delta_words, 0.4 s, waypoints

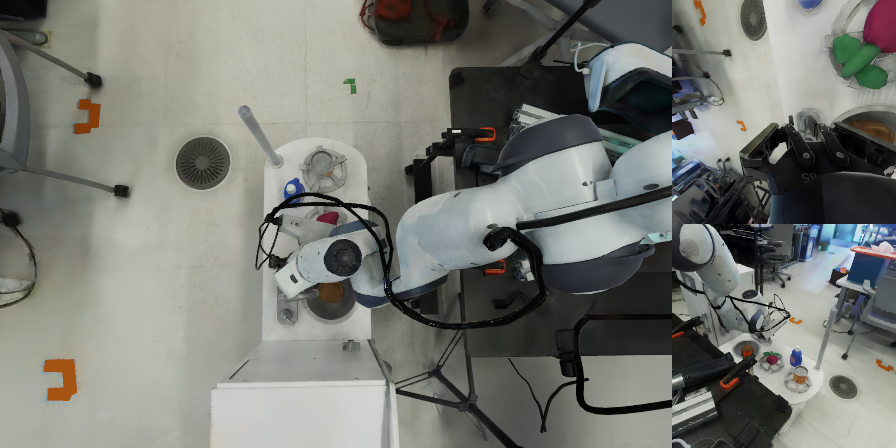R -135 964 11, -43 90 -3, 90 42 -13, 30. Camera 1035, 0 99 13, 100 0 0

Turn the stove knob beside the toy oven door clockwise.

R right 26 up 74 near 8 tipnear 4 cw 12 tipright 12 close 1
